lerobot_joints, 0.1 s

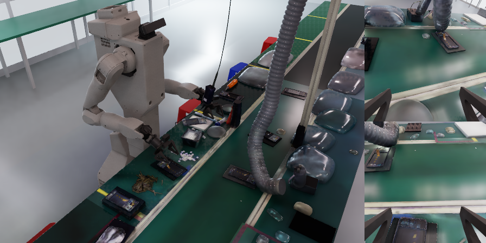R joints 33 -4 -2 129 -5 -31 -2, 421 -246 146, 90 -3 -43, -3 -100 0, 89. L joints -31 14 9 -123 19 27 19, 443 247 153, 86 -36 -36, -33 -93 16, 89. Camera 1213 -1355 1318, -45 69 -56, 84 55 0
{"right_j1.pos": 33.2, "right_j2.pos": -3.9, "right_j3.pos": -1.7, "right_j4.pos": 128.7, "right_j5.pos": -5.2, "right_j6.pos": -30.8, "right_j7.pos": -2.3, "right_grip.pos": 99, "left_j1.pos": -31.0, "left_j2.pos": 14.5, "left_j3.pos": 9.3, "left_j4.pos": -123.5, "left_j5.pos": 19.0, "left_j6.pos": 26.8, "left_j7.pos": 19.3, "left_grip.pos": 99}

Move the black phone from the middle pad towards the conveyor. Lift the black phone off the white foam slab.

{"right_j1.pos": 34.0, "right_j2.pos": -3.4, "right_j3.pos": -1.0, "right_j4.pos": 129.5, "right_j5.pos": -4.9, "right_j6.pos": -32.6, "right_j7.pos": -3.2, "right_grip.pos": 99, "left_j1.pos": -29.9, "left_j2.pos": 22.6, "left_j3.pos": 10.0, "left_j4.pos": -120.6, "left_j5.pos": 19.8, "left_j6.pos": 24.2, "left_j7.pos": 28.3, "left_grip.pos": 99}
